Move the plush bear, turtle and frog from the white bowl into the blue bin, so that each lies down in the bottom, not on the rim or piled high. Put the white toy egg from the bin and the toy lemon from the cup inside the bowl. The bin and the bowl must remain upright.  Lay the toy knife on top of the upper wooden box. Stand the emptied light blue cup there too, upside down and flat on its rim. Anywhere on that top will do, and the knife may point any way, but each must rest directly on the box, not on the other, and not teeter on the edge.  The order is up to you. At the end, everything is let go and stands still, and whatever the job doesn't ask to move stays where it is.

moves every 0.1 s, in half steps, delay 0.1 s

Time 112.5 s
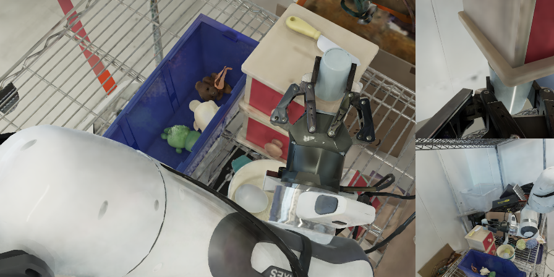C562 R547661368523466591403499524042e455595278

R484516507498492500490
R484516505498492500490
R488516503498494500490
R492512502
R494506500
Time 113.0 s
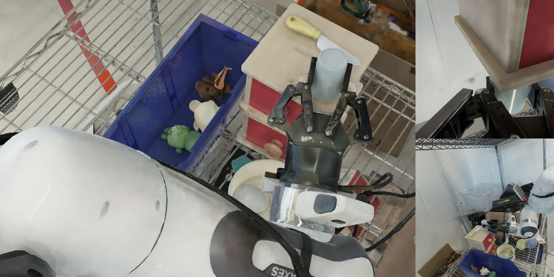C562 R545663369521467592402500522042e455595278

hold
hold
hold
hold
hold
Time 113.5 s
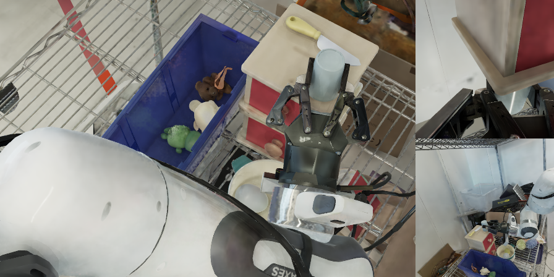C562 R545663369520467592402500521042e455596278

R500500498500500500528
R500500498500500500528
R500500498500500500528
R500500500500500500521
R500496500500500500512
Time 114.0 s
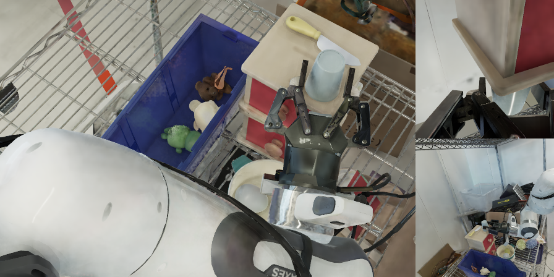C562 R545663368520467592402500521062e455596278

R500496502
R500496502
R500496502
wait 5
R497498484
R493498468
R489496441
R481496421
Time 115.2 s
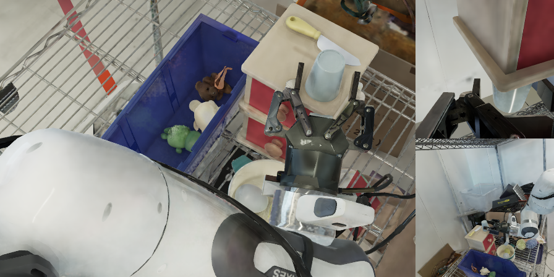C562 R545663367519467592402501520070e455596278

R476488405500500504512
R473480395500502504512
R476476409502502504516
R477474427502504504507
R482478455502502502506
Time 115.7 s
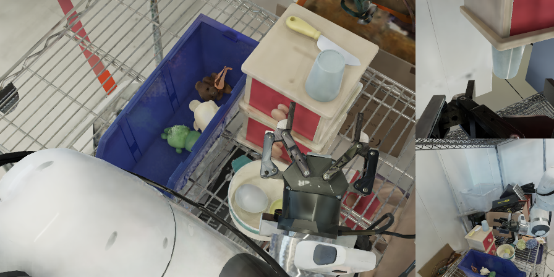C562 R542663352518467593402501519085e456592276

R483482475
R487486487
R488490491
R490492494
R490492494
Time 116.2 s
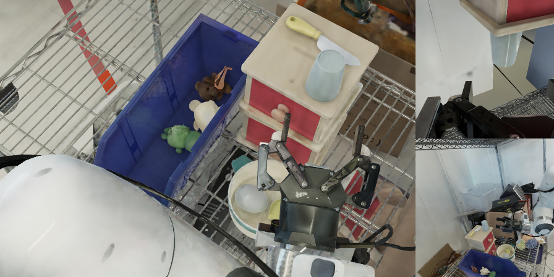C562 R541662349518467592402500519088e456589274

R492492494
R494492496
R496494498
hold
hold
